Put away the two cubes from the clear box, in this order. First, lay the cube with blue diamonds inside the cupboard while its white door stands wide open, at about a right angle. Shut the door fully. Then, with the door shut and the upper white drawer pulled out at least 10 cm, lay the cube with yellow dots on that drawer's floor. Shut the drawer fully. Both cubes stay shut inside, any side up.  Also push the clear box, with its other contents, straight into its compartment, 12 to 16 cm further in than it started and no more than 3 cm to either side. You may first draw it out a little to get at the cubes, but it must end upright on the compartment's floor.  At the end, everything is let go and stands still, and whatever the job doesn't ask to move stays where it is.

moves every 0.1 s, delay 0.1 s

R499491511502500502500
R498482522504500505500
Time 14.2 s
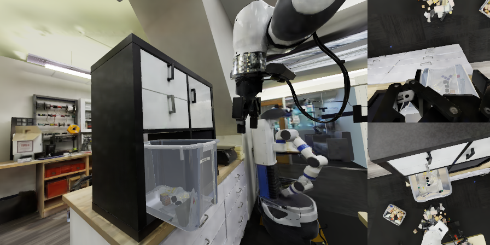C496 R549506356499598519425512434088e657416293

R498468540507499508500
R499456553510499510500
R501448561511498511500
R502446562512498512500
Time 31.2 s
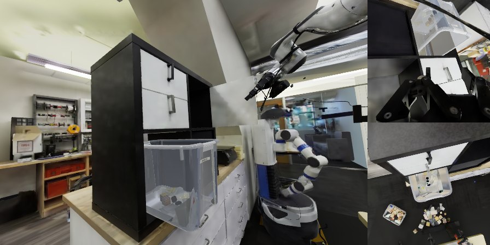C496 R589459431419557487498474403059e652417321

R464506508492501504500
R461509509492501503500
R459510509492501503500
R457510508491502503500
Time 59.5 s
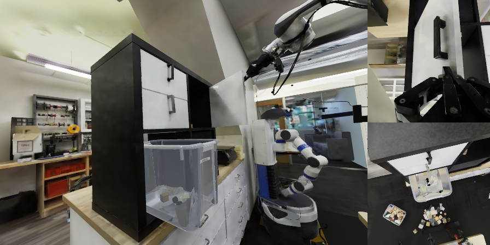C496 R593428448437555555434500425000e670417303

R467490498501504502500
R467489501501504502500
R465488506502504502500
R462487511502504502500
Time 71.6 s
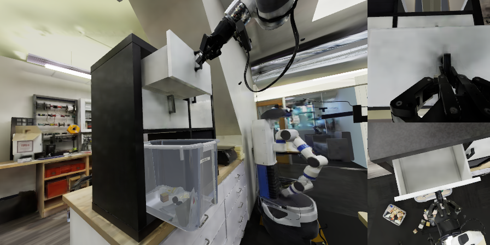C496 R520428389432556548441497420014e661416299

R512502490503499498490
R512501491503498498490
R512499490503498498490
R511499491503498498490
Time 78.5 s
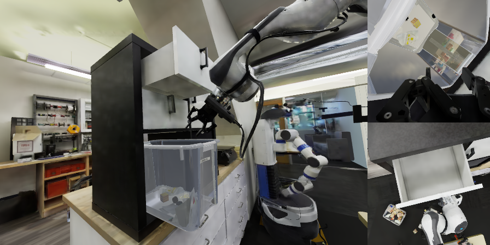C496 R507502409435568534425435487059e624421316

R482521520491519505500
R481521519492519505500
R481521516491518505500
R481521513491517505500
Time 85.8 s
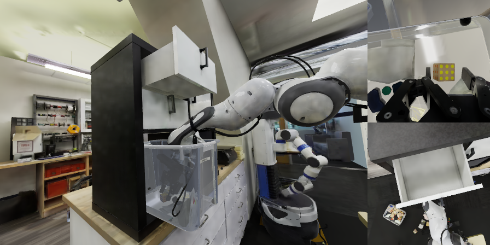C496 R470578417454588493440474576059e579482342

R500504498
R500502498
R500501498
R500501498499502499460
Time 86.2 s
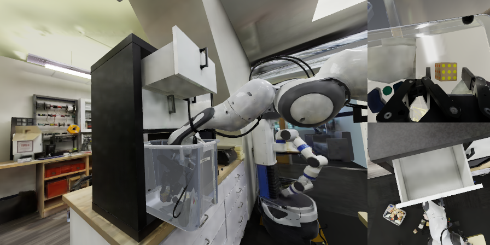C496 R470579416454589493440475576059e579483342

R500501498499502499460
R500501498500501499460
R500501499500500499460
R500501500500500499462
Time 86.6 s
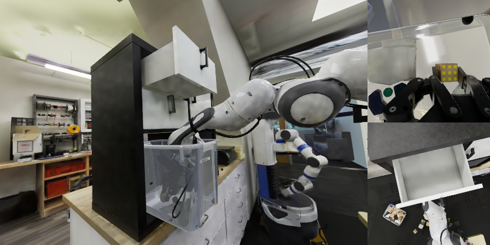C496 R470579416454589493440475577036e579483341

R501502500500500499467
R502503500500500499468
R503504500500500499469
R503504500500500499469
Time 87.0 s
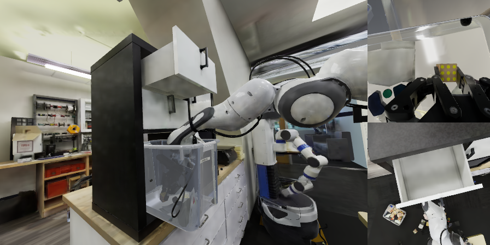C496 R470578416454589493441475577031e579483341

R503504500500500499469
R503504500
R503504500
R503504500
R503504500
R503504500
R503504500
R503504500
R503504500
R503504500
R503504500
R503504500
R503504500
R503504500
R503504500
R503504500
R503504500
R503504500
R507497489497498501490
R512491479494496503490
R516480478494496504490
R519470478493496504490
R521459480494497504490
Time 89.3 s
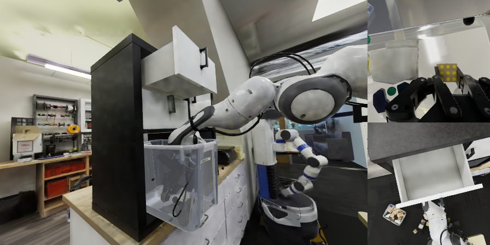C496 R472578415455589492440477577030e580480341

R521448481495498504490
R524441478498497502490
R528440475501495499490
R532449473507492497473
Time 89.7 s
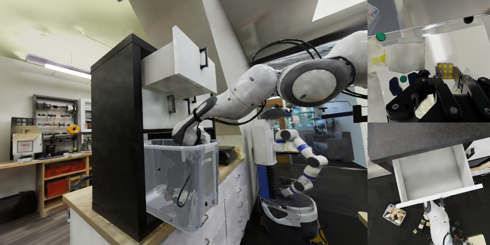C496 R479569414456589490440479577022e582469338

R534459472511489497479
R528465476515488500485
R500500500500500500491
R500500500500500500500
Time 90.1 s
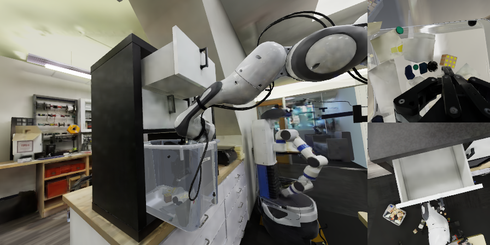C496 R485562410460592495434475571002e584459333

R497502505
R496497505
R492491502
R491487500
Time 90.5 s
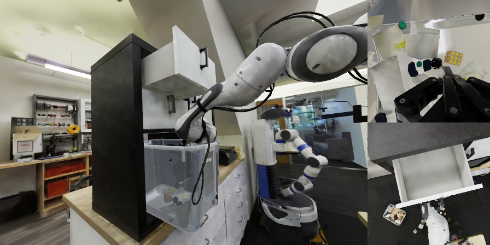C496 R487566411462592496434476571000e584459332

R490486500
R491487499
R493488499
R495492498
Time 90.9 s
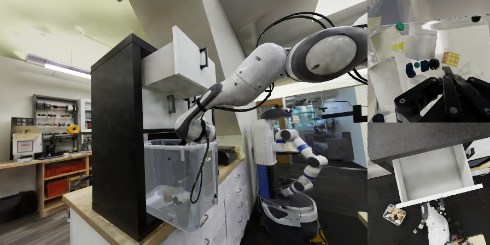C496 R485564411461592496434475571000e584459333

R498495498
R500497497
R501498497
R501498497
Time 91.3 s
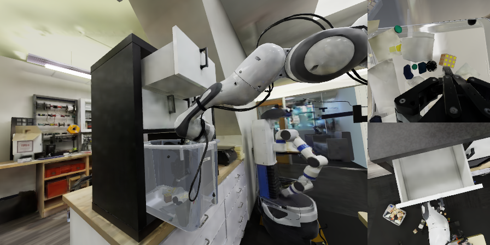C496 R484563411460592495434475571000e584459333

R502498498
R502498498
R503499499
R503500499
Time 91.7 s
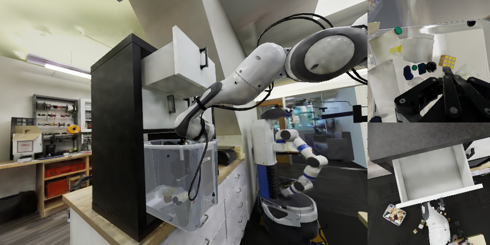C496 R484562411460591495434475571000e584459333

R503501499
R502501499
hold
hold
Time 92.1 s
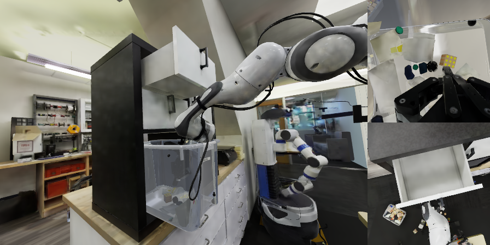C496 R484562411460591495434475571000e584459333

hold
hold
R499498503497502497540
R498497506495504493540
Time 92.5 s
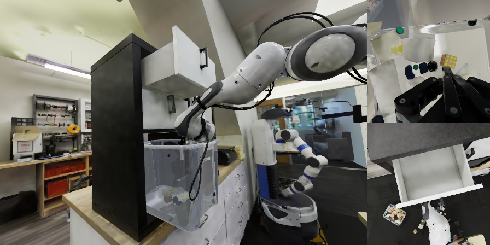C496 R484562411460592494434476571001e585459333

R494492506493505494540
R488488508494506497540
R482490506494507501533
R480495504493509503524
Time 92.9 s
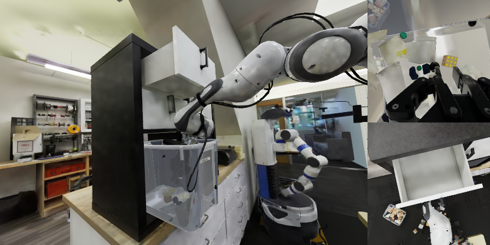C496 R484558410463592489437484576032e585459335

R478499503492511505516
R476501503491512507508
R474502508491513509500
R473502512491513510500
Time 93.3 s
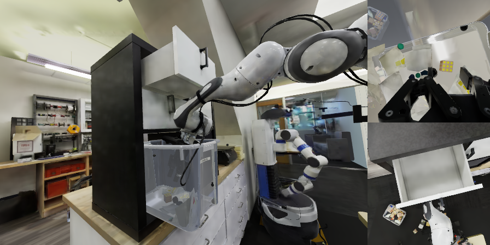C496 R481555409458590486446488584052e586459337

R472507517493512509500
R471512519495511508500
R472521519498509506500
R472528518500507504500
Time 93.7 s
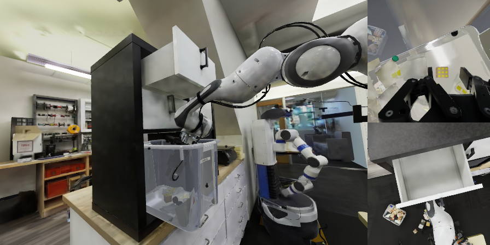C496 R476555412451586484455491589052e585462339

R476532515501504501500
R480532512502502500500
R483529511503501500500
R485522509503501500500
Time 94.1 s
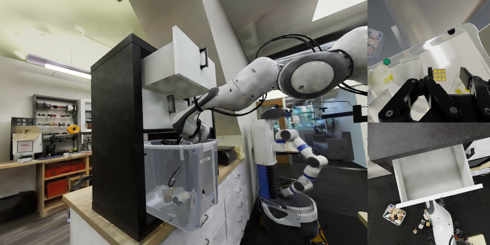C496 R474562414451586485457491590052e584468341

R489518508503501500500
R491516507503500500500
R494516506504500499500
R495517505504499499500
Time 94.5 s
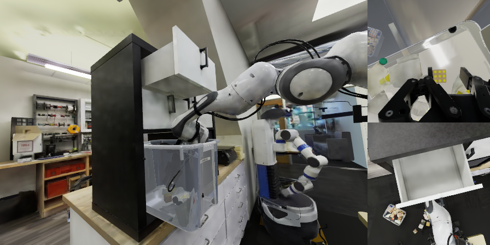C496 R473564414452586485456491590052e583471342

R496519504505499498500
R495518503504499499500
R494516503504499499500
R494513504504499500500
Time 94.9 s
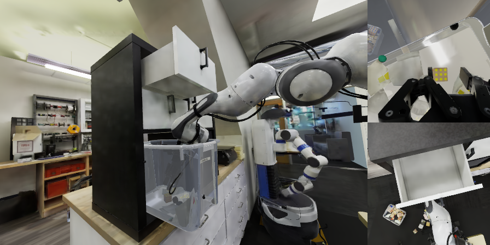C496 R474566414453587486456491589052e583471342

R494511504504499500500
R493511504504499500500
R493511504503499500500
R494510504503499500500
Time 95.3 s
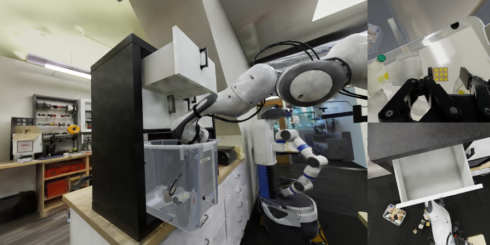C496 R474567414453587487456490589052e582472342

R495507504
R497504504
R499500503
R500498502
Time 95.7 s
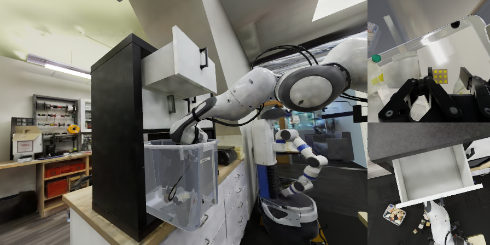C496 R472570414454588488455488588052e582475342

R500497501
R501498499
R501499498
R501500497
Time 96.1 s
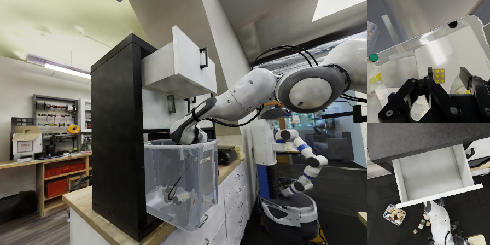C496 R472569415453588489455487588052e581475342

R501500497
R501500498
R502500498
R502500498
R508505497501501498500
R514509497503502496500
R512514498503502496500
R506514499502502497500
R503509500502502498500
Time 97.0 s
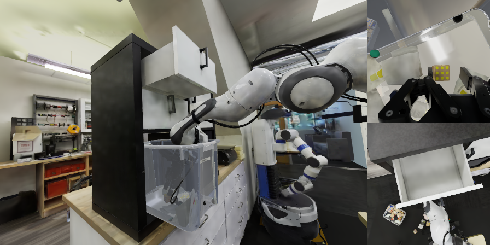C496 R474572415456589490455488588052e581475341

R501509502
R500511503501502498500
R499512502
R498510502
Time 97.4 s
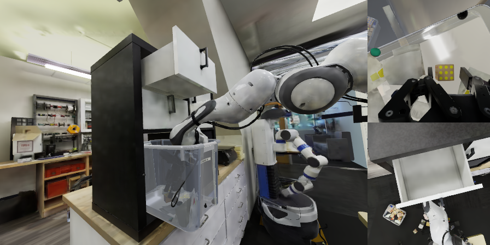C496 R475575414457590489454489588052e580476341

R497510502501501498500
R496509502500501499500
R497509501
R497508501
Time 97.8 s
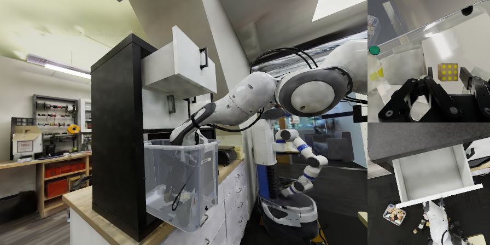C496 R475578413458590489454489588052e580477341

R497505502
R496503502
R495501502
R495500502
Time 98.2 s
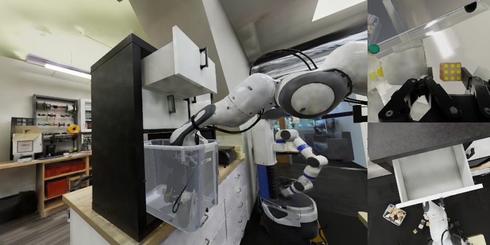C496 R476579413459590489454490588052e580478341

R496500502500502500460
R497501503500501500460
R499501503500501500460
R500501503500501500460
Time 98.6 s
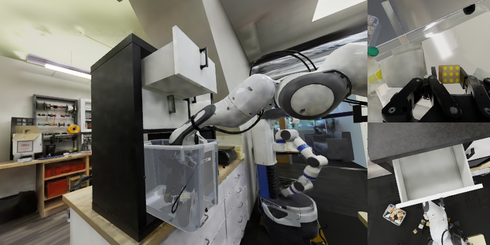C496 R475579413459590489455490588037e580479341

R500501502500501500468
R500501500500500500471
R500501500500500500471
R500501499500500500471
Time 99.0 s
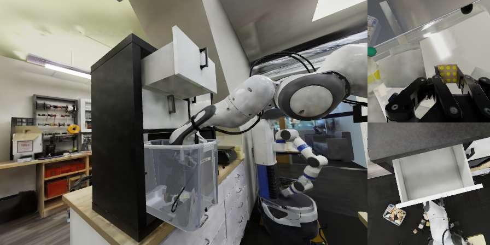C496 R474579414458590489455490589030e580479342

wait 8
R510495489498498500490
R519490479495496499490
R524479478495496499490
R527468479496495499490
R529456483497496500490
R530447484498497500490
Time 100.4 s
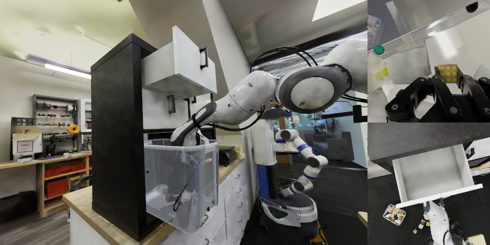C496 R477577412459590487455492589030e581474341

R532446484501494499490
R534449483503492498490
R533461483507487497490
R533472483510485497490
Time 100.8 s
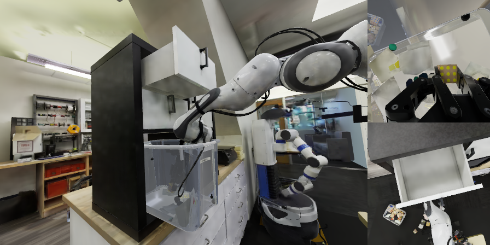C496 R482565411459591488452489587030e584463338

R530480485513483498490
R528484486515482500490
R522482489516483502490
R518478492516484504490
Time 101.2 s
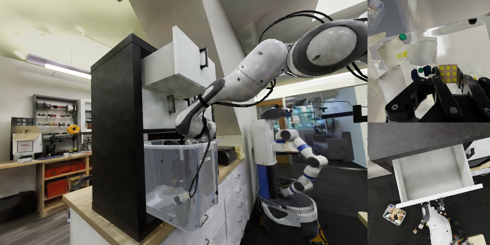C496 R485561408461592495439479577030e586455333

R511470498517486507490
R505464502518488509490
R501455506517492510490
R499448508517495512490
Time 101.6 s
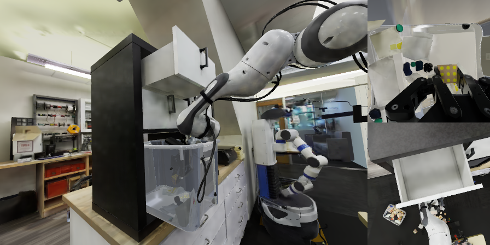C496 R485555410456589507433462563030e588450330

R506446504514498511490
R513447498512500510490
R524452490509500508490
R531456483507501507490
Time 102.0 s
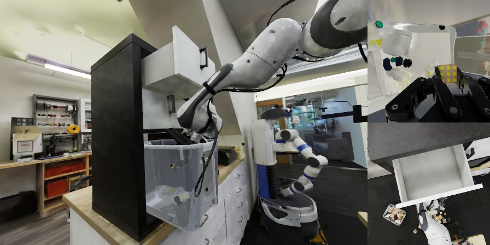C496 R482542413446582521438445555030e592445327

R537456478506500505490
R540455475506500505490
R541450472505498504490
R541447471504496504490
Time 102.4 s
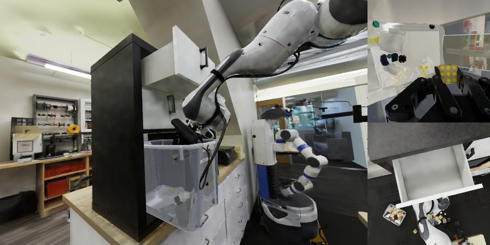C496 R487531410442576529442436551030e599437323

R544447468501494503490
R547449466498492503490
R552458464495492502490
R555467462493492502490
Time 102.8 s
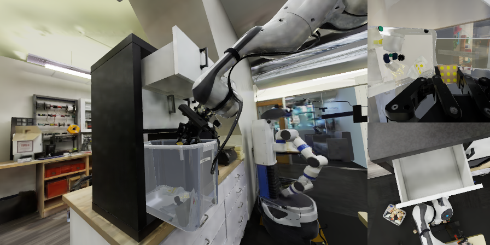C496 R493517404438572529444432548030e611427319

R550478465492492501490
R550481464490493501490
R550481465488495501490
R549480467488496501490
